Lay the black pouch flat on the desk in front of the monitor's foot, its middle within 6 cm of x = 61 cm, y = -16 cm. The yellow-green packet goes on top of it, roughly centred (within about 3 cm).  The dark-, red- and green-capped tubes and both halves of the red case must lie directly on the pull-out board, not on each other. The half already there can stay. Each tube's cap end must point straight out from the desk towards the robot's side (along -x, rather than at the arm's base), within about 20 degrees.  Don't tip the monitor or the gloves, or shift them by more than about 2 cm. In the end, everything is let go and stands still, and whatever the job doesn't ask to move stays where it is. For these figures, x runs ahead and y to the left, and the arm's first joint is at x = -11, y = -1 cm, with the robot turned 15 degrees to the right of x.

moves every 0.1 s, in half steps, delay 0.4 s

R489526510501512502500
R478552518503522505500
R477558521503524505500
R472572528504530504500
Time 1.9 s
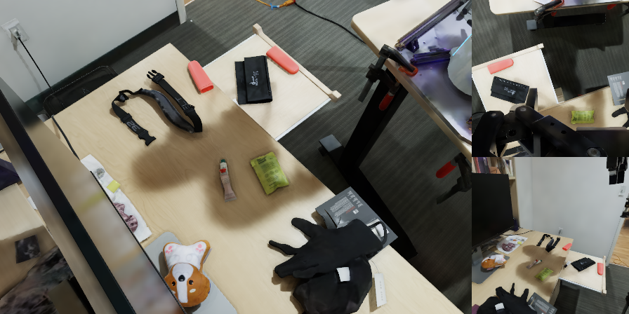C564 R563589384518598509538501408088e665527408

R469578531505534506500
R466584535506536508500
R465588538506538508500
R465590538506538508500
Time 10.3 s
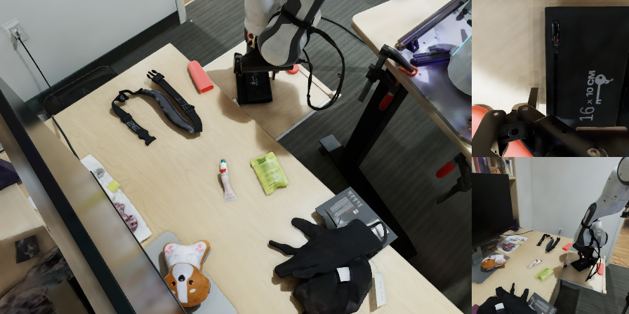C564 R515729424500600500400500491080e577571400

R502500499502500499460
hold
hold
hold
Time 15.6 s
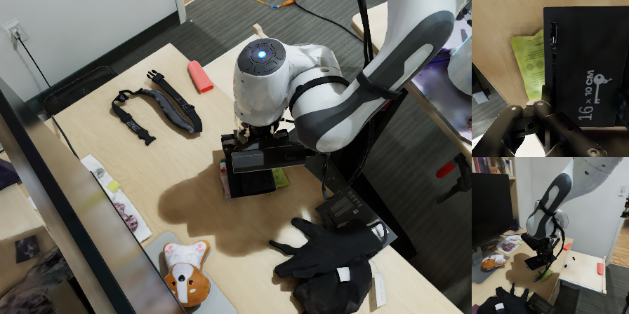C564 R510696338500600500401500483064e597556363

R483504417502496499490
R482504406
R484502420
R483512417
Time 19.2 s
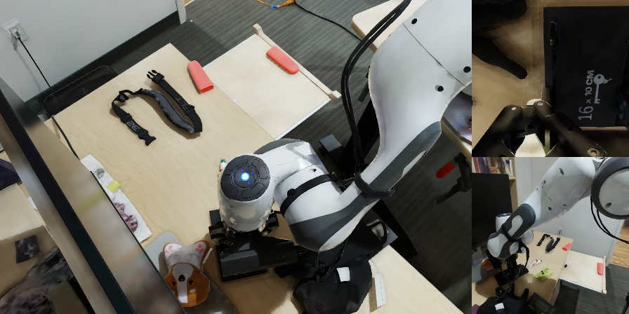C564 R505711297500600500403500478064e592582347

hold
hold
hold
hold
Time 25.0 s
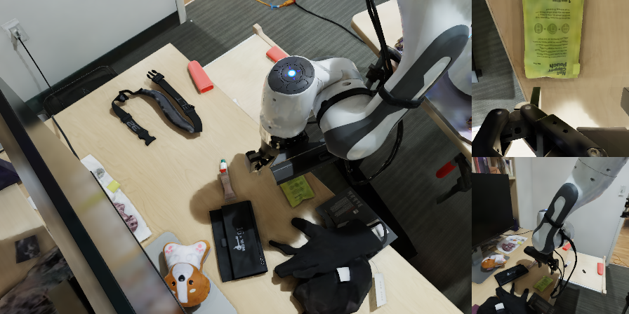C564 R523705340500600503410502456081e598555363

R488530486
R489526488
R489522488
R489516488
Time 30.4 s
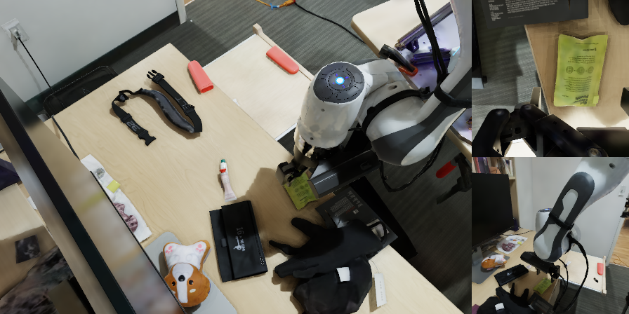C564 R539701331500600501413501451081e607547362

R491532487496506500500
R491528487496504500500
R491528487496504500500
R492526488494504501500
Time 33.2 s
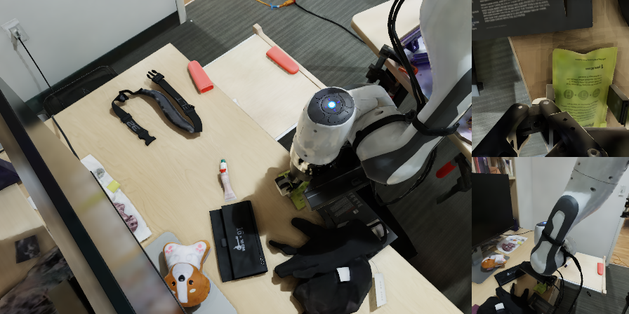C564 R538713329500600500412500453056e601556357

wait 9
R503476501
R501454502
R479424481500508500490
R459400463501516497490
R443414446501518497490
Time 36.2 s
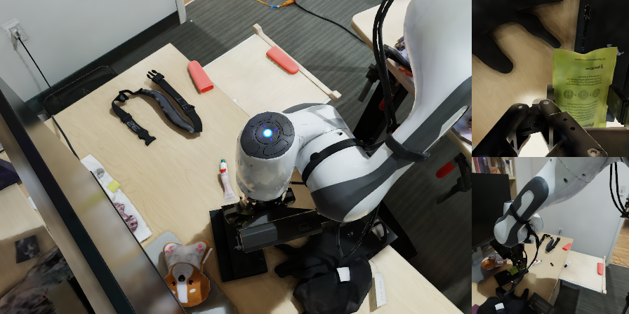C564 R511696303500600497404499470056e598565352

R475534486506508499490
R478530487505508497490
R480528488504508498490
R480528488504508498490
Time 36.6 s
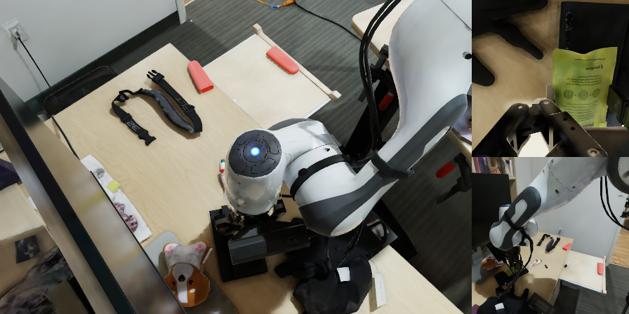C564 R508701300500600498404499473056e595572349

R482526491504506498490
R486522494504506498490
R489518496505506497490
R492516497505506497490
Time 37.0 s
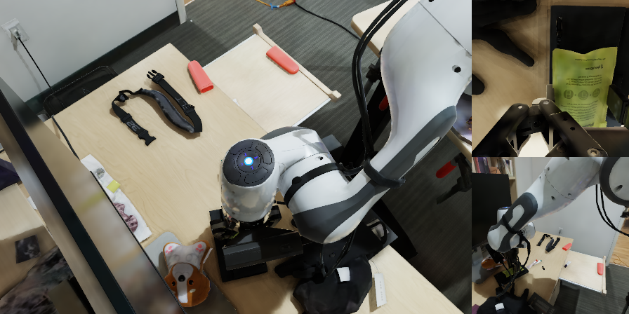C564 R506704298500600498403499475056e594576348

R494514496505504497490
R494512496504504500490
R492512497
R495508498
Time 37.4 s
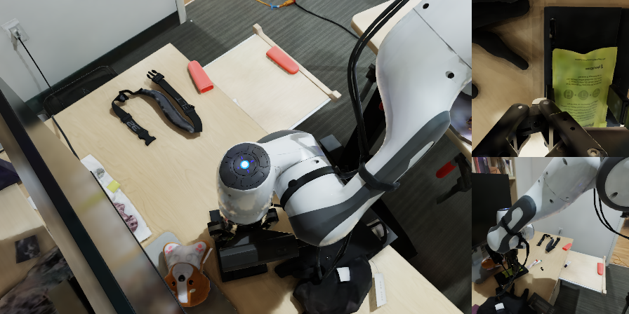C564 R505706297500600498403499476056e593578348

R497504499
hold
hold
R503496501
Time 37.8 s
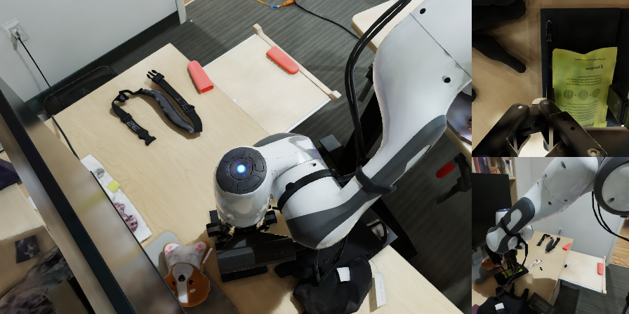C564 R504707297500600499403500478056e593580347

R502498504
R502498504
R503498505
R503498505
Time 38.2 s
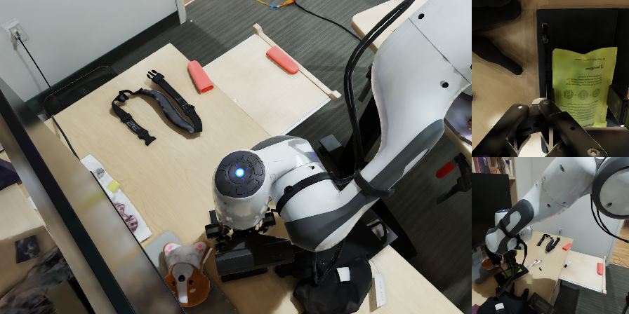C564 R504707296500600500402500478056e592581347

R502500504
R504500503
R504500503
R504500503499500498519
R504498503499500498519
R503498501499500498519
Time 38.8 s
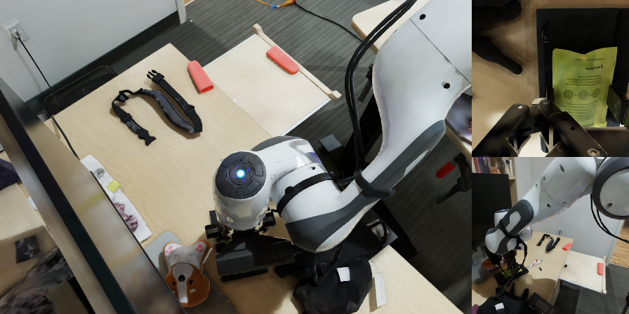C564 R503707297500600500403500478056e593581346

R503498501500500500513
hold
hold
hold
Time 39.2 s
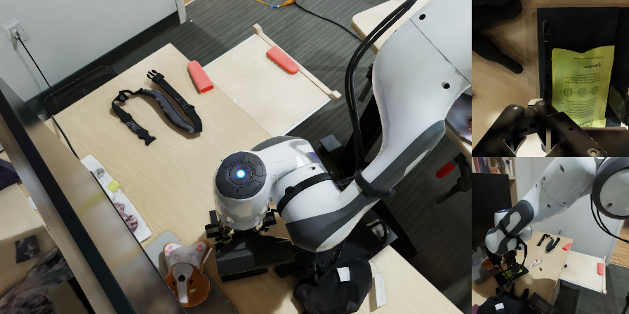C564 R504708297500600500403500478066e593581346

hold
hold
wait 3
R499468503
R497438508
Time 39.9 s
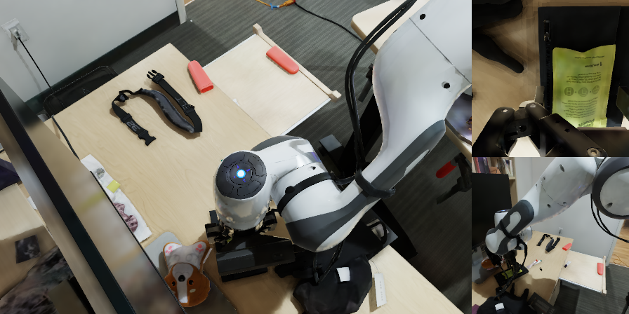C564 R504707297500600500403500478075e593581346

R490432534499496498500
R485438564
R480452589501494497500
R483472578501494497500
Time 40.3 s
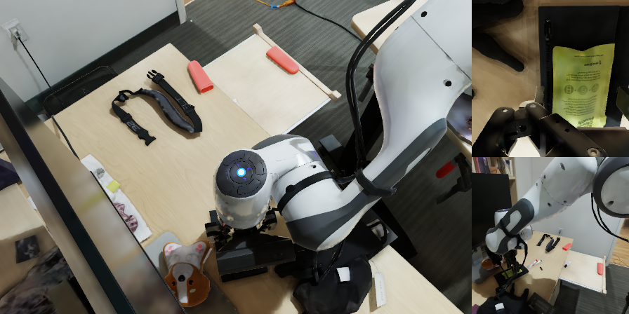C564 R504706297500600500403500477075e593579347

R484488580499492498500
R483498581499492498500
R478502585500492500500
R476502573498492501500
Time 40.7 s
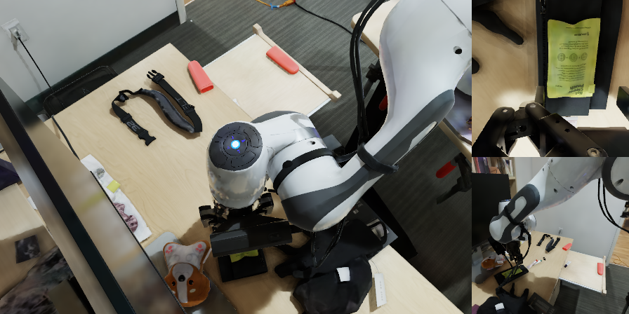C564 R501697304499600500403499477075e594573350

R476500564496492502500
R477500552496494502500
R480500544497494504500
R481500537497494504500
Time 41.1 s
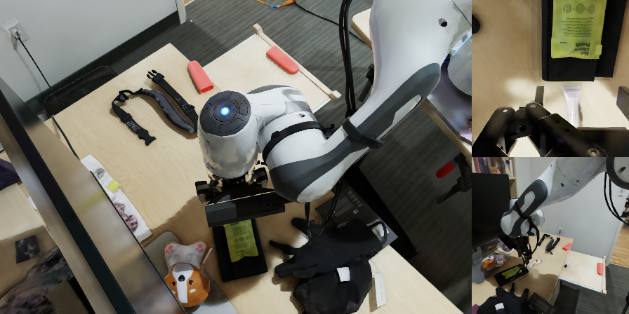C564 R499696317501600501403502476075e592569355

R481500530497494504500
R482500527497494504500
R482500522497494504500
R482500522497496504500
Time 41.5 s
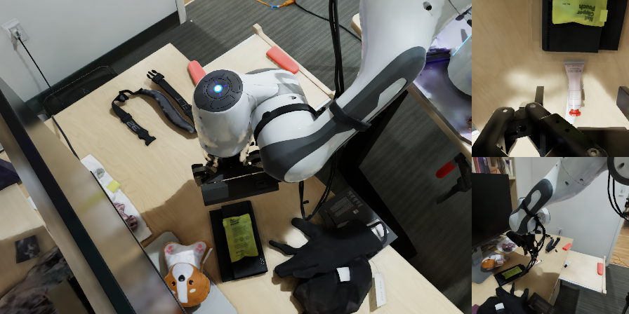C564 R497696326501600501403502474075e591568358

R481500521
R481500521
R482498518496496502500
R483498511496496502500
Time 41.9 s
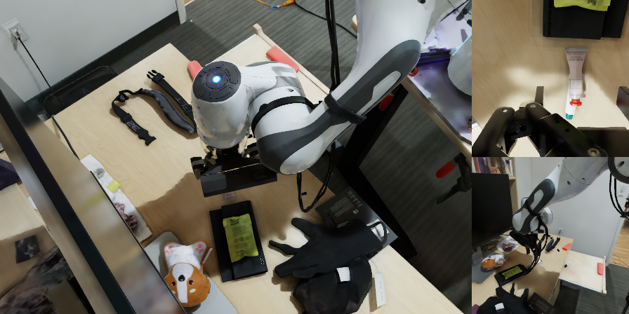C564 R496696329501600501404502473075e590567359

R486498507496496502500
R487500502
R488500499
R490500498
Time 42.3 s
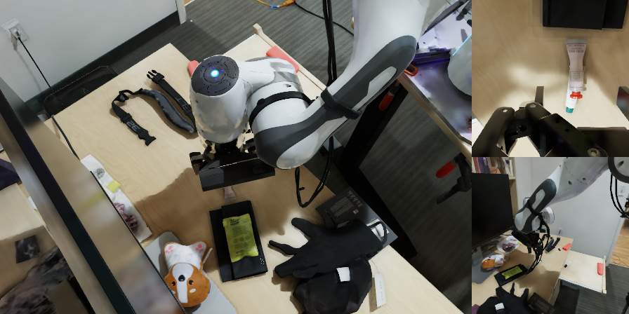C564 R495696332501600501404502473075e590567360

R490500498
R490500498
R490500498
R492500497
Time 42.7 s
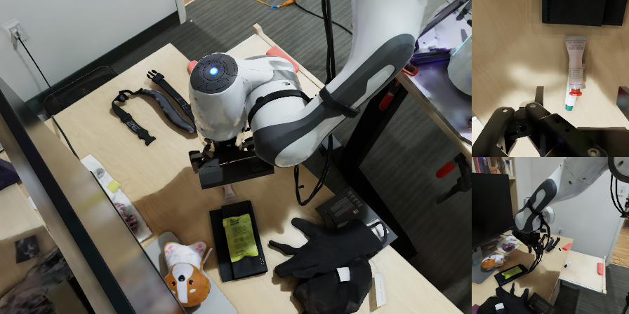C564 R494696333501600501404502473075e590567361

R494500496
R496502496
R498502496
R498502496
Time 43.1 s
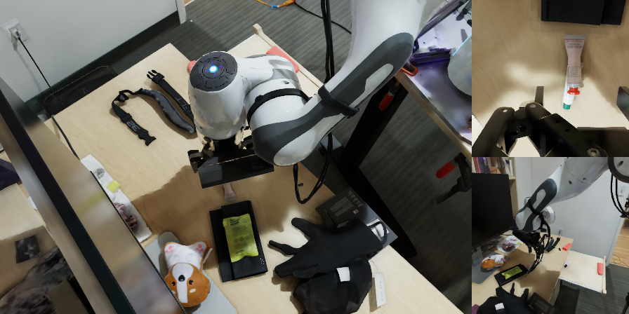C564 R494696333501600501404501472075e589567361

R498502496
hold
hold
hold
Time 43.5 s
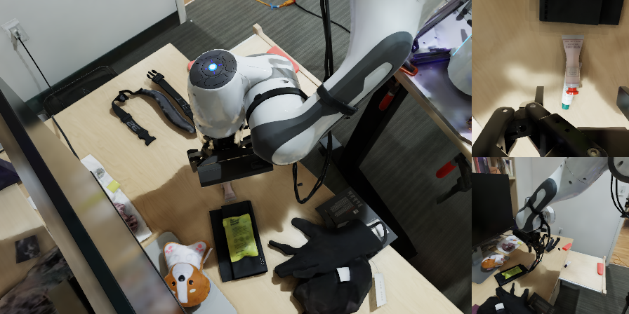C564 R493696333500600500404500472075e589567361

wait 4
R499524503500500500467
R502542504500500500467
R501552506501500502469
R498544505501498502480
R497538504501498502490
R496528500
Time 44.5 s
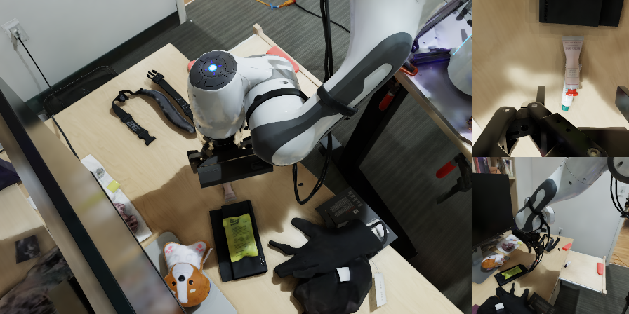C564 R494697333501600500404501472067e589568361

R495524498
R493522499
R494520501
R494520501
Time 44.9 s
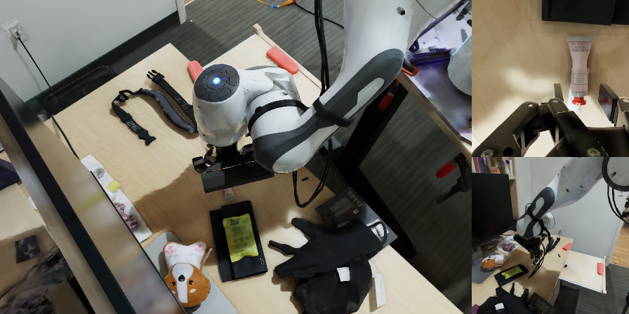C564 R494704333501600501404501472042e588571360

R494520501
R496518500
R496512500
R495508498
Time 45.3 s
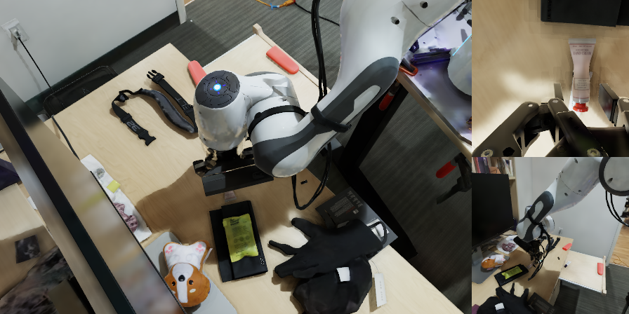C564 R494707333500600501404501472042e587573359

R495502498
R495500498
R496500500
hold
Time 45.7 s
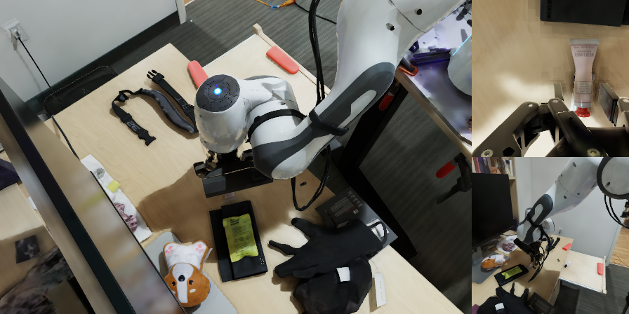C564 R494710333500600501404501472042e586575359

hold
hold
hold
hold
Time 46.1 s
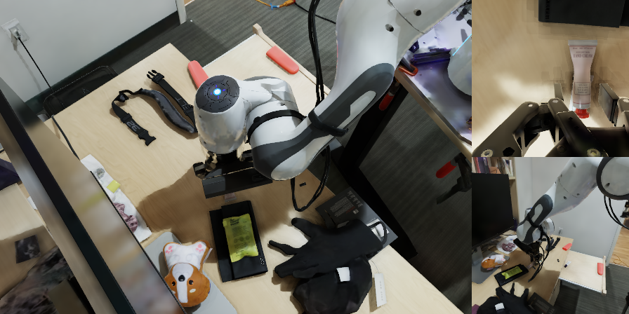C564 R494710333500600501404500472042e586575359

R500500500500500500460
R500500500500500500460
R500500500500500500461
R500500500500500500471
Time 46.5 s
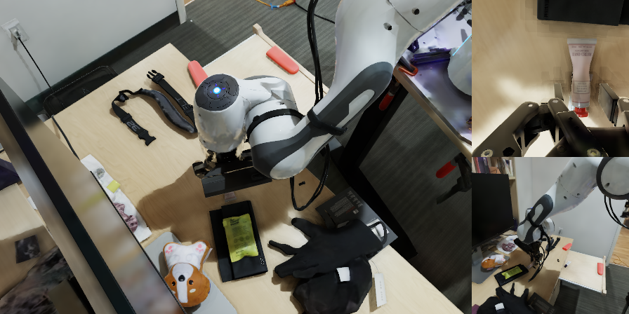C564 R494710333500600500404500471042e586575359

R500500500500500500480
R500500500500500500480
R500500500500500500480
hold
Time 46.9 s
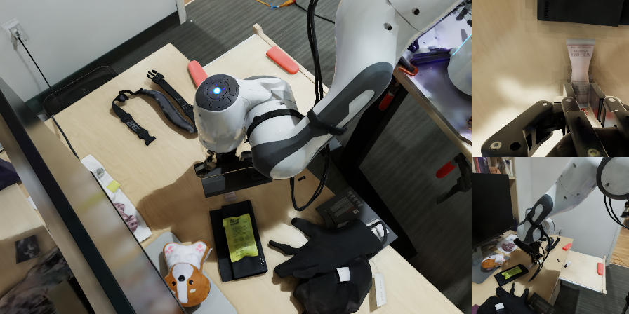C564 R494710333500600500404500471020e586575359

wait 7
R503474505500506500490
R505446509498510501490
R518440536498520501490
R536440562498530501490
R556448584498534501490
R568462595498534501490
R577474598498532501490
R578482597497532499490
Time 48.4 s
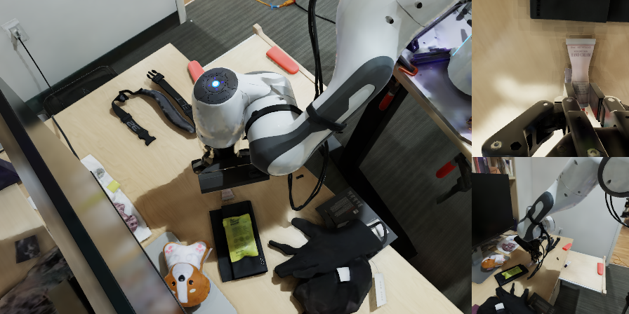C564 R492706334499600499403499475020e587573360

R567482576499526498490
R567482574497526499490
R565482575498528501490
R569484584496530502490
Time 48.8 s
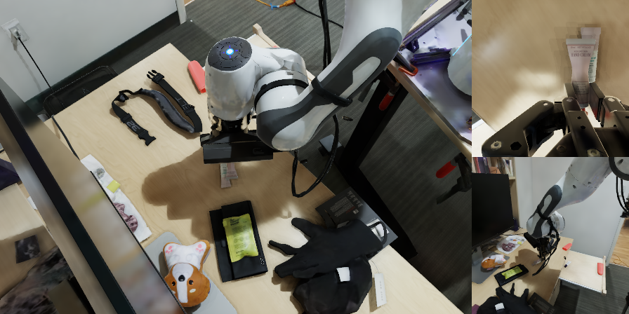C564 R497704347497600498401497490019e589565363

R561484572498526501490
R562482574497526499490
R562482574496526500490
R566482581496528500490
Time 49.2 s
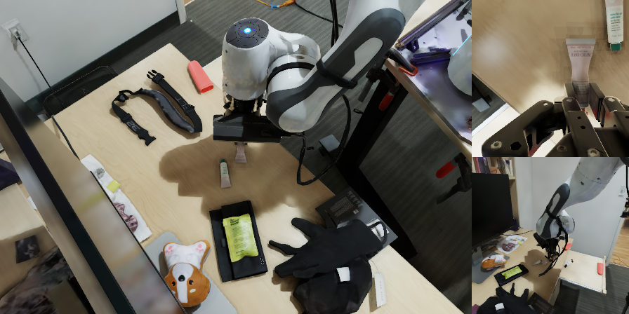C564 R503705358497600497400497502019e591560367

R557482568496522500490
R559482567496522500490
R559482567494524501490
R564484573494526501490
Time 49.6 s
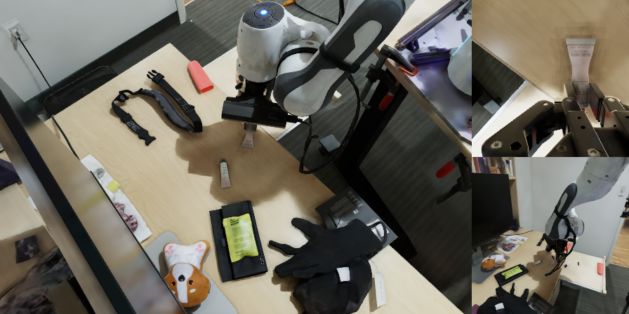C564 R509706370496600497401496515019e591557371

R556484561494520501490
R557482563494520501490
R556482566495522503490
R561484572495524503490
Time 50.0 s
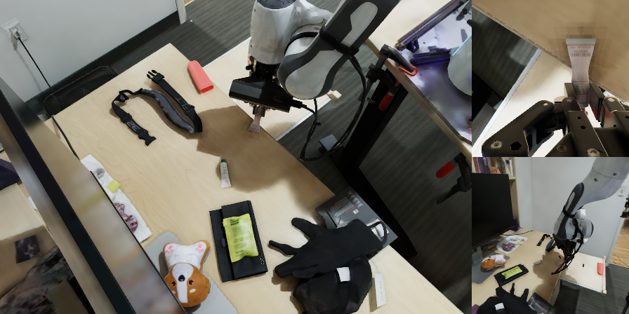C564 R515706381495600496404496527019e592554375

R554482558494520501490
R553488561494520501490
R551490561494524501490
R555496569492526502490
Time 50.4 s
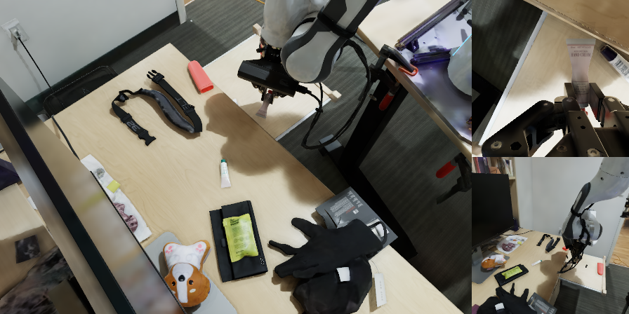C564 R521707392494600495408496538019e592552380

R548494554494520501490
R541512549494524501490
R534532541492530502490
R530546537492532502490
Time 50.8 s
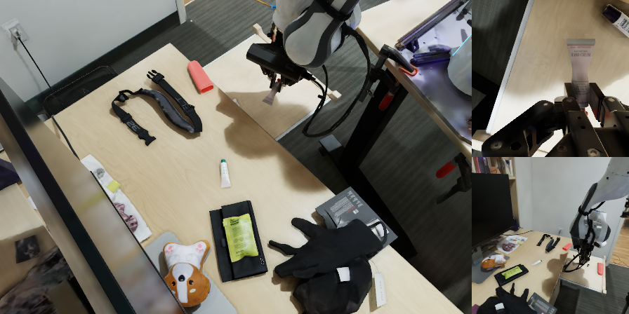C564 R527709403493600494413497549019e591551386

R523560527496526500490
R510560515497520499490
R496556502498514501490
R489548496498510501490
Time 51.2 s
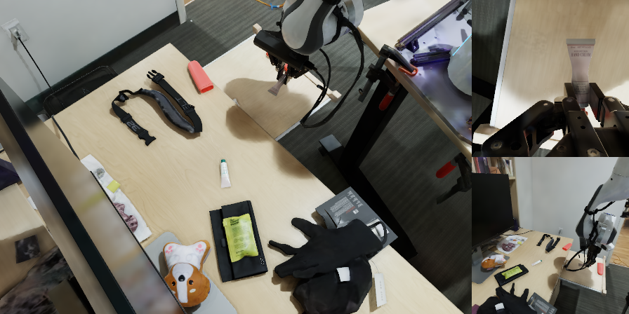C564 R532712411491599491421498561019e590552393

R489538496498508501490
R491530500498508501490
R492522502498506501490
R493520504
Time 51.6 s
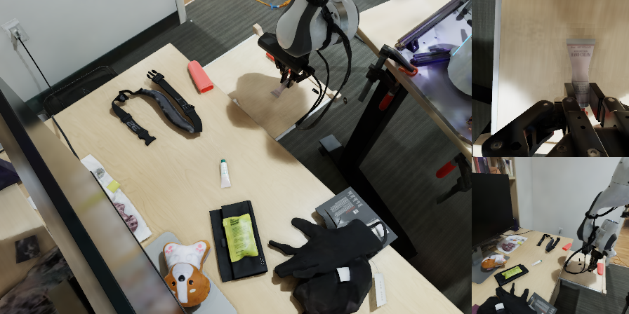C564 R535720414490599490428500569019e585557398

R493518504501504502490
R495518503501506502490
R496514502
R496508502
